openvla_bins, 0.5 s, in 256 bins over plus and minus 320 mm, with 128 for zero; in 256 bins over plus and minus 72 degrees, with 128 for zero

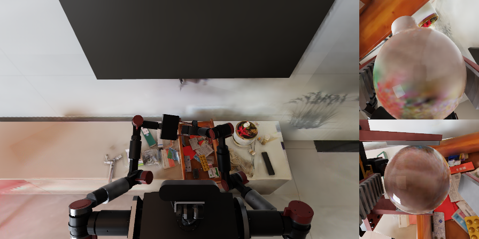R 55 58 1151, -32 -1 95, 94 12 32, 70. L 51 58 1170, 96 12 23, 12 -99 2, 63. Camera 1236, -1 -57 -82

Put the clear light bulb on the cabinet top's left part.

129 127 121 128 128 128 255 127 127 126 128 128 128 204
